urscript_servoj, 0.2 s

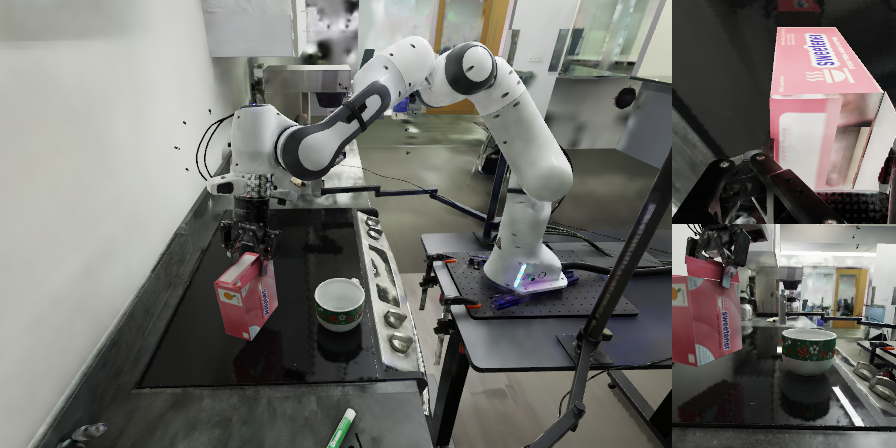R joints -19 38 38 -89 -13 130 -49, 712 197 189, 10 25 -96, -92 38 0, 66. Camera 533 835 670, -2 -86 -50, -100 2 0
servoj([-0.3255, 0.6703, 0.6713, -1.5577, -0.2217, 2.2680, -0.8627])
rq_move(57)

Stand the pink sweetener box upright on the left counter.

servoj([-0.3053, 0.6695, 0.6665, -1.5615, -0.2266, 2.2776, -0.8281])
rq_move(176)
